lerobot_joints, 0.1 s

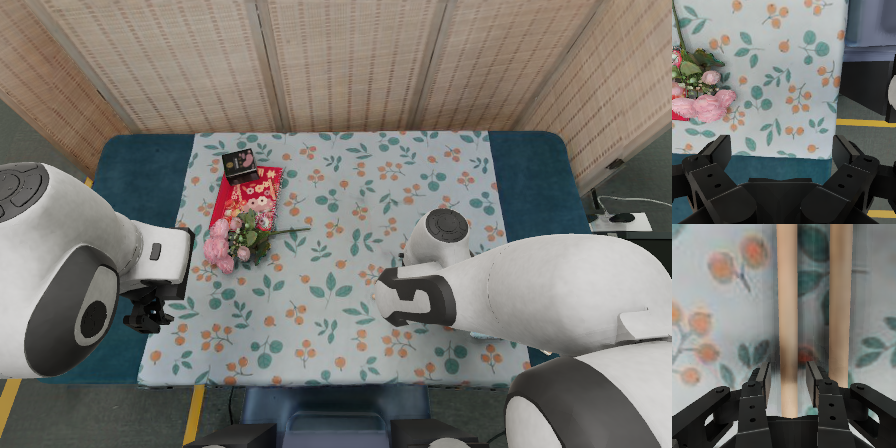R joints 1 14 4 -151 -3 165 56, 420 -206 25, 0 1 -100, -100 6 0, 31. L joints 0 -39 -1 -152 1 112 45, 334 248 311, -1 2 -100, -100 2 1, 85. Camera 194 -26 878, 41 0 -91, -3 -100 -1
{"right_j1.pos": 1.4, "right_j2.pos": 14.1, "right_j3.pos": 3.8, "right_j4.pos": -151.3, "right_j5.pos": -2.8, "right_j6.pos": 165.1, "right_j7.pos": 56.1, "right_grip.pos": 37, "left_j1.pos": 0.1, "left_j2.pos": -39.4, "left_j3.pos": -0.9, "left_j4.pos": -152.3, "left_j5.pos": 0.8, "left_j6.pos": 112.4, "left_j7.pos": 44.9, "left_grip.pos": 100}

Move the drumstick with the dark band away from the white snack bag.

{"right_j1.pos": 1.6, "right_j2.pos": 14.6, "right_j3.pos": 3.3, "right_j4.pos": -150.9, "right_j5.pos": -3.0, "right_j6.pos": 165.3, "right_j7.pos": 55.9, "right_grip.pos": 0, "left_j1.pos": 0.1, "left_j2.pos": -39.4, "left_j3.pos": -0.9, "left_j4.pos": -152.3, "left_j5.pos": 0.8, "left_j6.pos": 112.4, "left_j7.pos": 44.9, "left_grip.pos": 100}
